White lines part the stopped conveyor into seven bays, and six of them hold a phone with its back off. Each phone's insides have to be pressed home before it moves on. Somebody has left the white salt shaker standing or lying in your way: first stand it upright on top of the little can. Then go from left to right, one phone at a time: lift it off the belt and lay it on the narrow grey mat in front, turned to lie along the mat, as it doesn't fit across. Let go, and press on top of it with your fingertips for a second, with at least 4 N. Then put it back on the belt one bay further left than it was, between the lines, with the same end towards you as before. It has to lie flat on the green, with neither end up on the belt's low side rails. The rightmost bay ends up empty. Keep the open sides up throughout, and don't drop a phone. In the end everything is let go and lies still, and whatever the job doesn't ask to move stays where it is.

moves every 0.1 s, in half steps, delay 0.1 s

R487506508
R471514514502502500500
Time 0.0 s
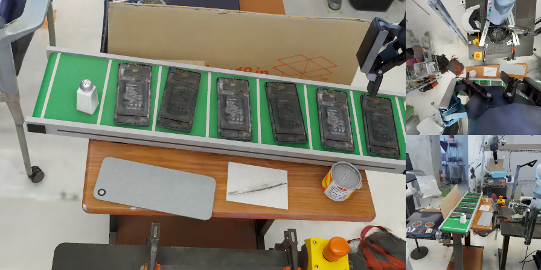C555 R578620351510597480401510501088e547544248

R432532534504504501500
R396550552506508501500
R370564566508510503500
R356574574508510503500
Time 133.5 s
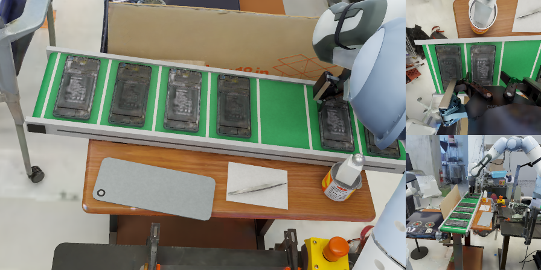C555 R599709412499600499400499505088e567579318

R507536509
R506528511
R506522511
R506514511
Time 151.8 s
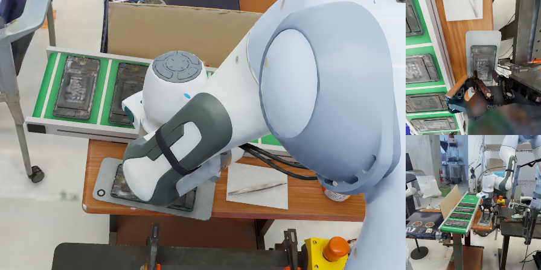C555 R504718366500600500489500401052e540562306

R494522509500502500532
R494528509500502500523
R494532509500502500514
R492534511500502500505
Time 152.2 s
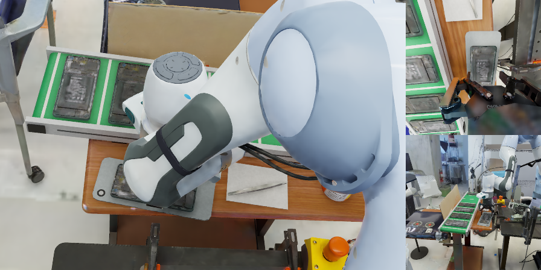C555 R505719365500600499489499401086e540563306

R490532513
R488530514
R488526514
R487522516
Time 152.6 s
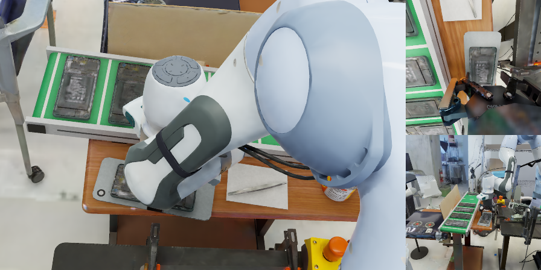C555 R505721364501600498489498401088e540564308

R487518516
R487516516
R487516516
R487516516
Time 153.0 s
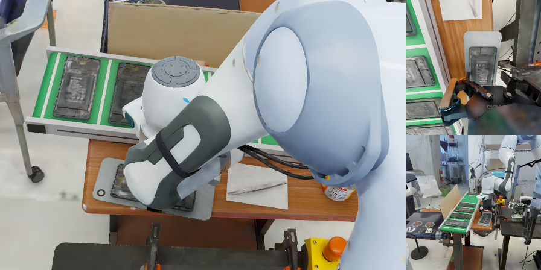C555 R505721365501600498489498401088e540564308

R488516514
R492514509
R495508505
R500502502
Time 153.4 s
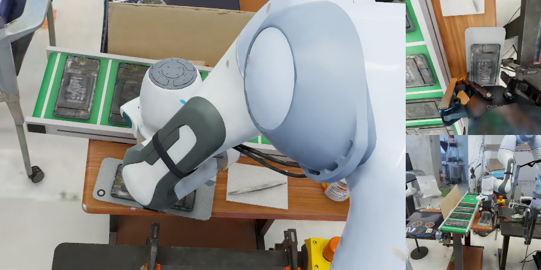C555 R504723366500600499488499401088e538566310

hold
R502496500
R502496498
R502496498
R502496498
R502496498
R502496498
R502496498
R502496498
R502496498
R502496498
R502496498
R502496498
R502496498
R503498496
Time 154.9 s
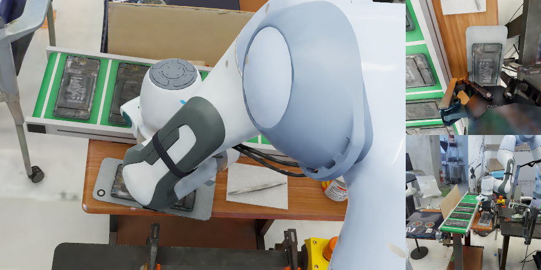C555 R503724367500600500488500401088e538566310

R503498496
R503500496
hold
hold
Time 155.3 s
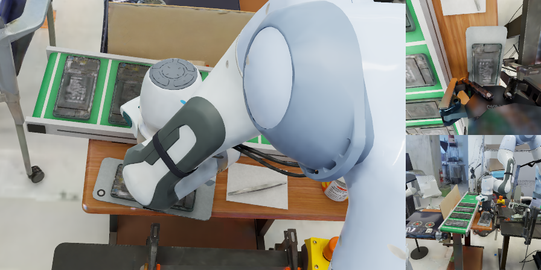C555 R504724367500600500488500401088e538566310

hold
hold
hold
hold
R498502500
R498504500
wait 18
R499500504502502500474
R499500504502502500474
R499500504502502500477
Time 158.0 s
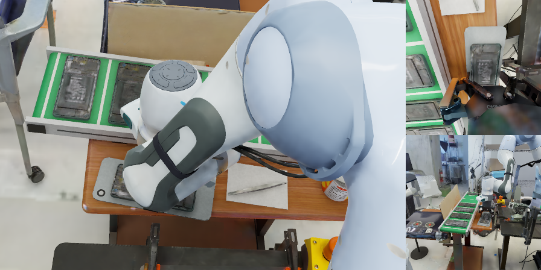C555 R504724366500600499488500401081e538566310

R500500502500500500487
R500498502500500500488
R500498502500500500488
R500482502
R500466502
R504424503500502500490
R508384503500504500490
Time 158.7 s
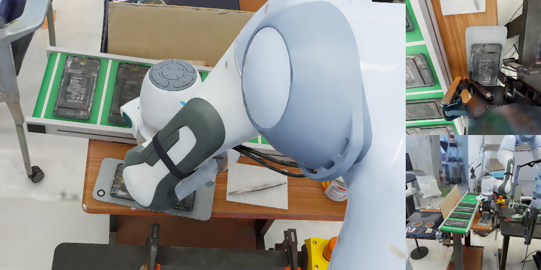C555 R503723367500600500487500401075e539565309

R542378517498520498490
R576386529499534496490
R616422545497554495490
R636454558496570497490
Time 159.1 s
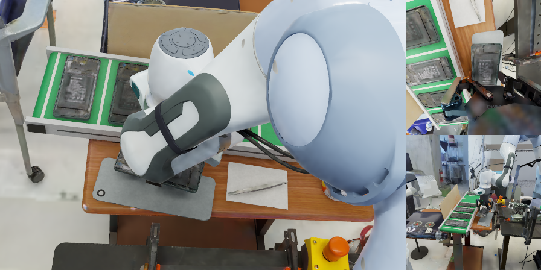C555 R507710373499600502475502403075e541560303

R647476570494582499490
R647488580494588501490
R640494587493588503490
R633498592493590503490
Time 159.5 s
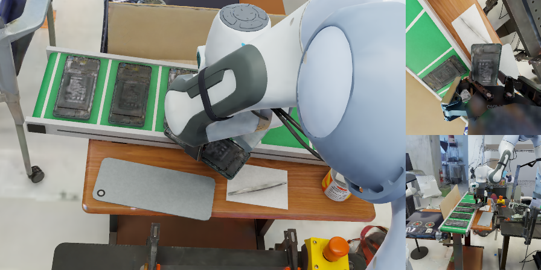C555 R530706385501600503438503421075e546559302

R628502596493590505490
R626504599493590505490
R626504601495590505490
R625504603495590505490
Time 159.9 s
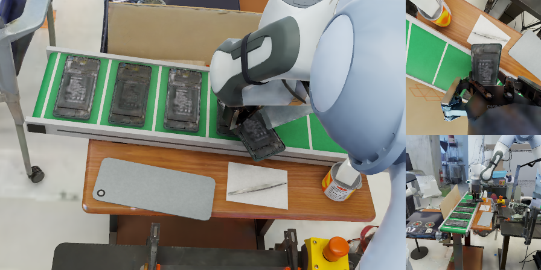C555 R552705399502600503410503457075e551564308

R607508590495576505490
R587510577495564507490
R549526550495542507490
R520538529495526507490
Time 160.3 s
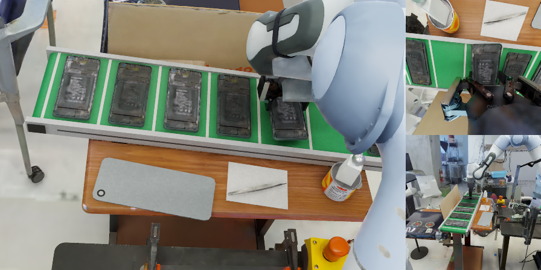C555 R570706411503600503400503494075e555572315

R498542514493512507490
R491538505493506507490
R489528504495504507490
R489518504497504508490
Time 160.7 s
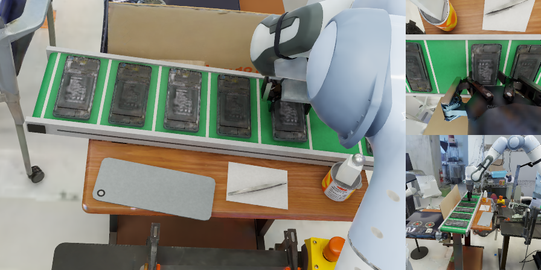C555 R572713414503600501400503501075e556577319

R489510502497502506490
R490506500499502506490
R490502500499502506490
R490502500499502506490
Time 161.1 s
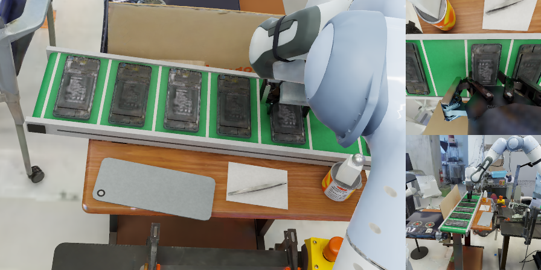C555 R572715414503600500400503501075e556578320

R490502500499502506490
R490502500499502506490
R490502500499502506490
R490502500
R492502499
R494502499
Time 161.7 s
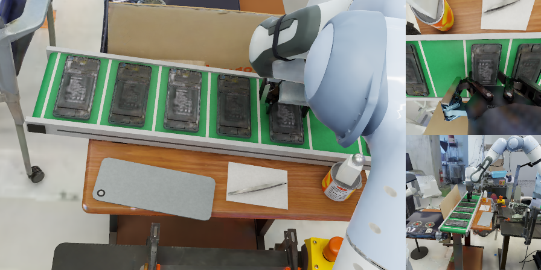C555 R571715414501600500400501503075e556579320

hold
hold
hold
hold
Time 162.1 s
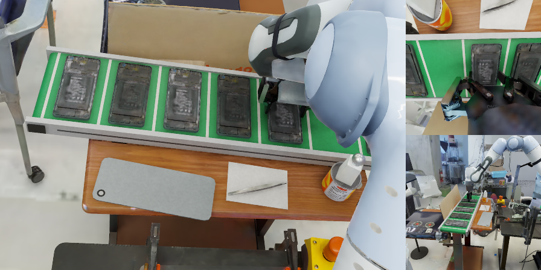C555 R570715414501600500400500503075e556579320

hold
hold
hold
hold
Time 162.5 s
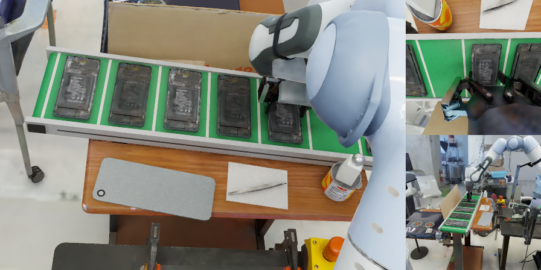C555 R570715414500600500400500502075e557579320

R501500496498500500514
R501500496498500500513
R501500496498500500513
R502498500500500500505
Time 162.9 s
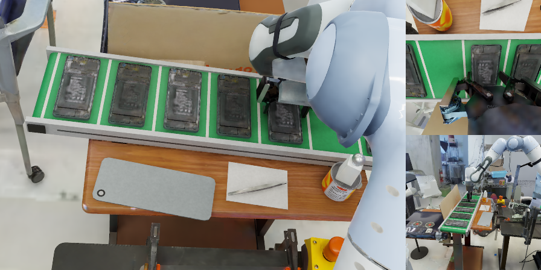C555 R570715413500600499400500502086e557579320

R504480503
R503464505
R516444501
R527428496
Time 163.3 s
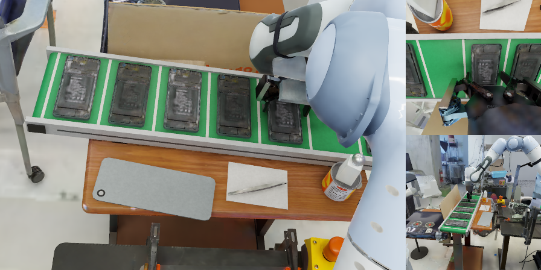C555 R571714414500600499400500502088e557579320

R568436491
R603450486500504500500
R638470484
R661484483500506500500
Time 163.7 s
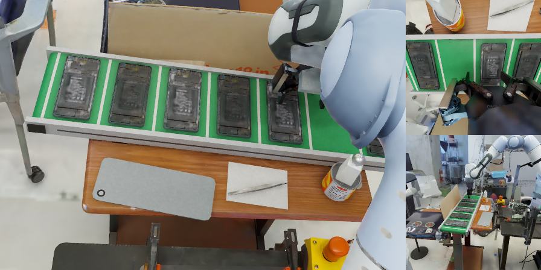C555 R580707414500600499400500502088e560577318

R668492487
R667496492502504498500
R658502499502504498500
R650504502
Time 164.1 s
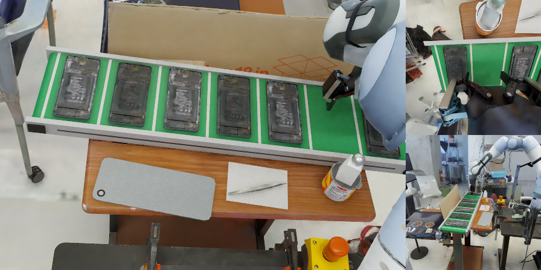C555 R606705411500600499400500505088e569578316

R614504506500504500500
R584504509
R544502513
R518502515
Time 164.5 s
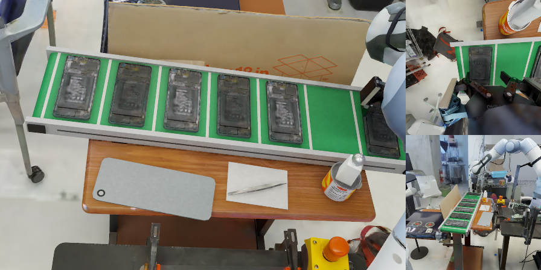C555 R624706410499600500400499507088e576583316

R504500513
R500498510
R501498508
R501498506
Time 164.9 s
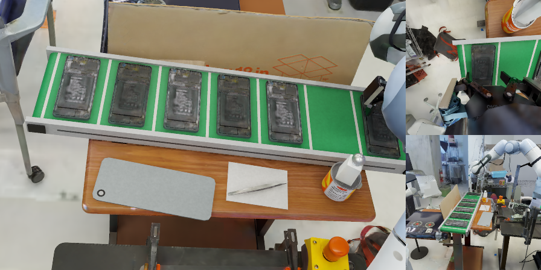C555 R625706411499600500400499507088e577585317

R501498504
hold
hold
hold
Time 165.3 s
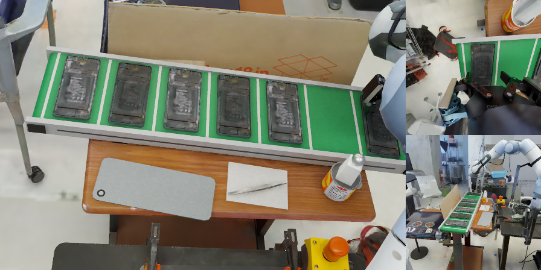C555 R625706412499600500400500507088e577585317

hold
hold
hold
hold
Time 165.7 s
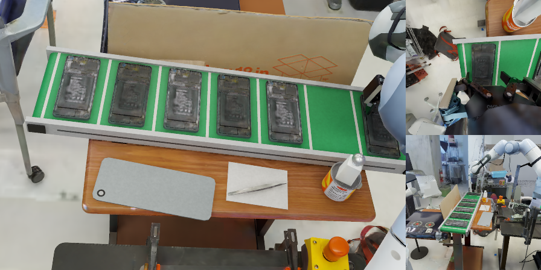C555 R626706411500600500400500507088e577585318

hold
R500512500
R500524498
R502536500
R502544500
R503542505
R505536509
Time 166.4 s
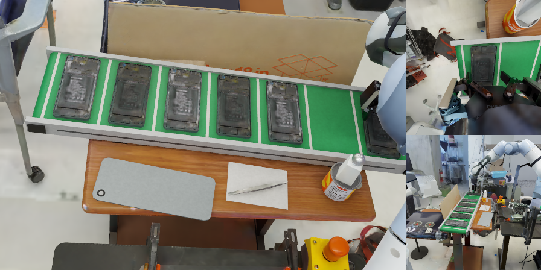C555 R625710410499600498400499507088e577587318

R506528511
R508520513505500497500
R506512513505500497500
R506506511507500497500
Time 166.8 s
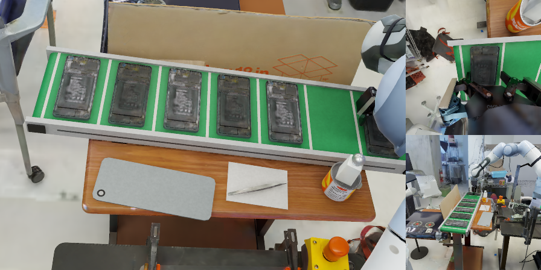C555 R625715410499600497400499507088e578590320

R506504511507500497500
R507502509507500497500
R505502509
R505502507
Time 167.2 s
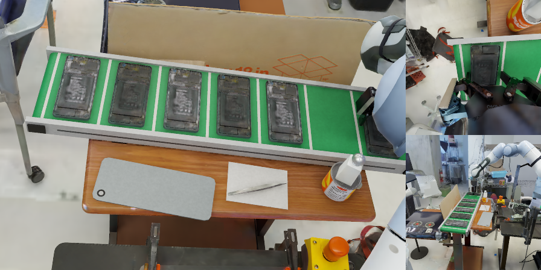C555 R625715410499600498400499507088e578590320

R503502505
hold
hold
R499500496
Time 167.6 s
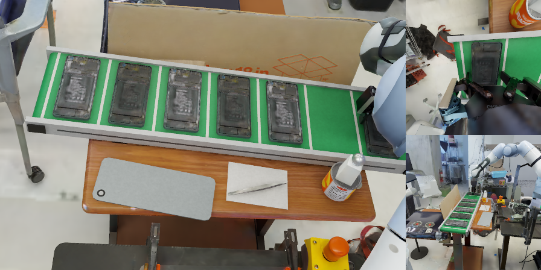C555 R626715412500600500400500507088e578590320

R499500496
R499498496
R499496496
R500496498
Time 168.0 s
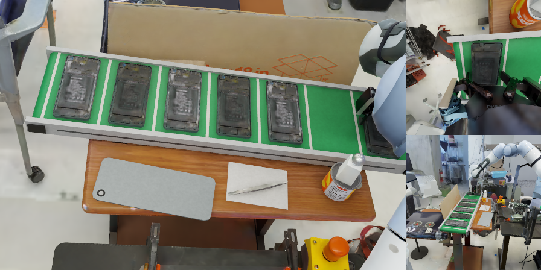C555 R626715411500600500400500507088e578590320

R500496498
R500496498
R498496498
R498496498
R498496500
R498496500
R498496498
R496498497
R496498497
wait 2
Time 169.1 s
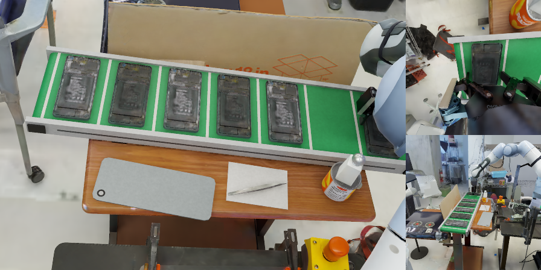C555 R626715411500600500400500507088e578590320

hold
hold
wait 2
R502500500498500500474
R502500500498500500474
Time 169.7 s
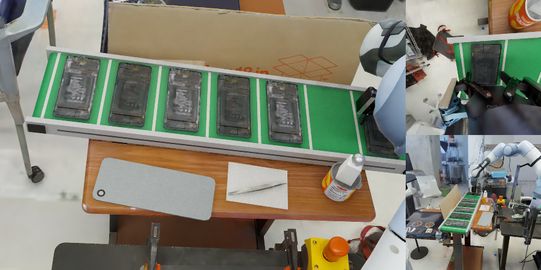C555 R626715411500600500400500507087e578590320

R502500500498500500477
R502500500498500500487
R502500500498500500488
R502500500498500500488
R500482500
R500464500
R480446501500494500490
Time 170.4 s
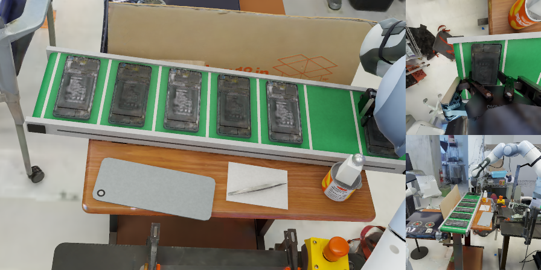C555 R626715411500600500400500507075e578589319

R460430500500486500490
R410444494500472500490
R367462485498458500490
R332480475498448498490
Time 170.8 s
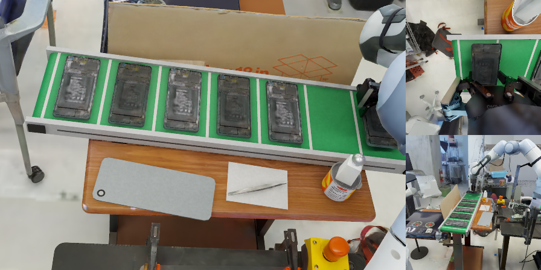C555 R619708413499600501400499499075e575585318

R316490470499442496490
R315492466503440496490
R320492463503440496490
R326490458505440497490
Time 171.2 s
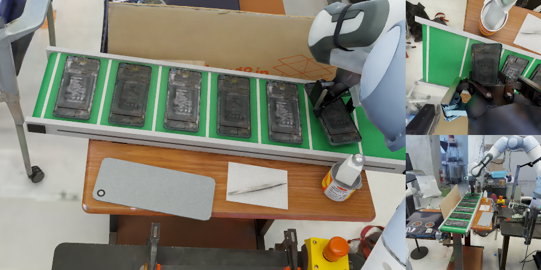C555 R591707411499600498404498471075e567577316

R331488455505440497490
R334488451505440497490
R334486449505440497490
R335486443507440497490
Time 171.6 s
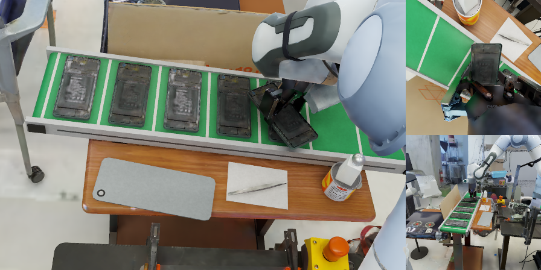C555 R564707405499600497418498443075e559570313

R338488439506442499490
R341488430506442499490
R346488425506440499490
R352488413506440499490
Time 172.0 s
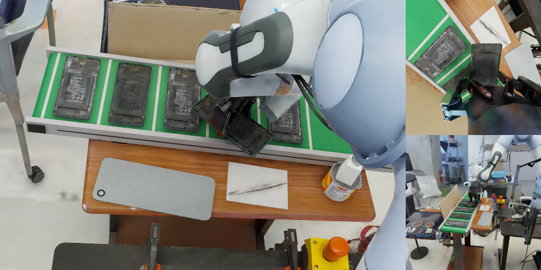C555 R537707396499600497439497421075e551566309

R357488406506440499490
R370494392508440499490
R381500384508442499490
R412528391508450499490
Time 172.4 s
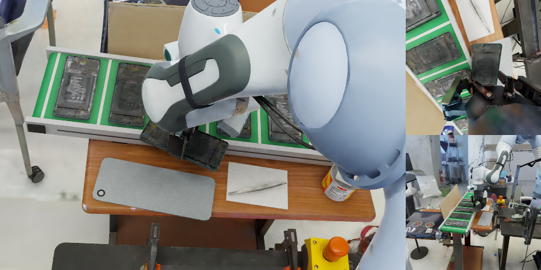C555 R513708382500600497466497406075e545562306

R437552403506460501490
R467562440506474501490
R488564472506486503490
R496556499506496503490
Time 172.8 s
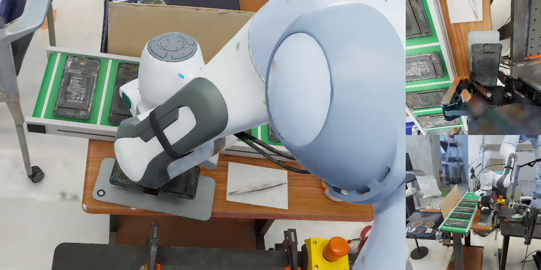C555 R503714367502600497487498401075e541561304

R496550512506502503490
R494540515506504503490
R489530517506504503490
R487524516506504503490
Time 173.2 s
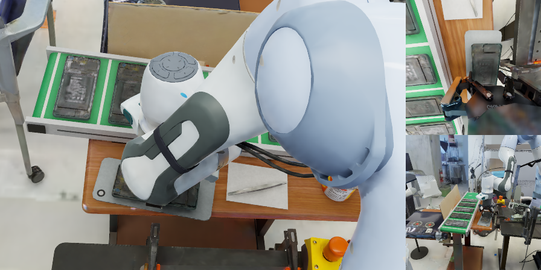C555 R504721365501600498489498401075e540564308

R489518517506504503490
R489514517506504503490
R489510517506504503490
R489508517506504501490
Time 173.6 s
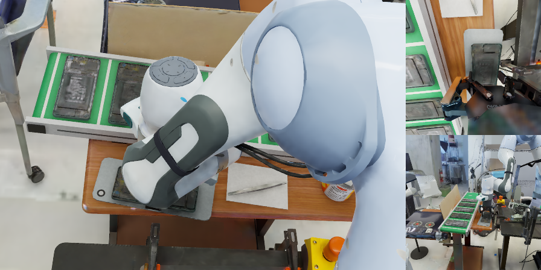C555 R504722365501600497489498401075e539565309

R489508517506504501490
R492508513
R492506509
R497504506
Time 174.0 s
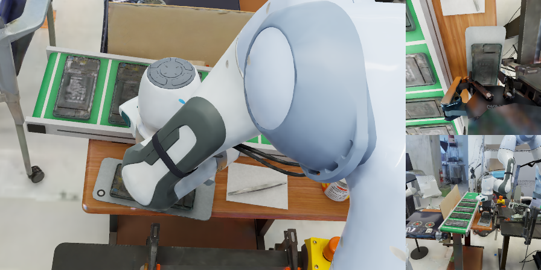C555 R503723366501600500488500401075e538566310

hold
hold
hold
hold
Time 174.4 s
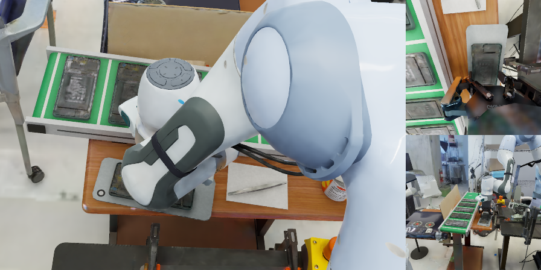C555 R503724367500600500487500401075e538566310

hold
R500498498500500500514
R500498498500500500513
R500494498500500500513
R503492496500500500506
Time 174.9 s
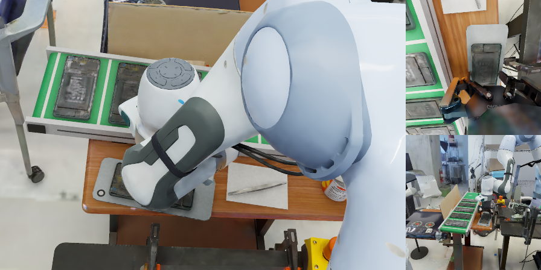C555 R503724367500600500487500401085e538566310

R503474494
R503454492
R503458492
R508466487
